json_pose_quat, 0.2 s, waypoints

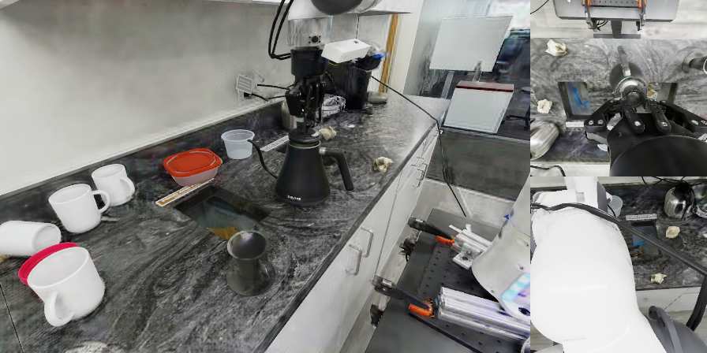R 463 64 199, -1 0 -100, -2 100 0, 37. Camera 143 576 401, 58 -65 -50, -76 -65 -4
{"arm": {"position": [0.463, 0.064, 0.199], "rotation": [0.004, 0.010, -1.000, -0.001], "gripper": 0.037}}

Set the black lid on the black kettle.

{"arm": {"position": [0.463, 0.064, 0.191], "rotation": [0.002, 0.009, -1.000, -0.002], "gripper": 0.000}}
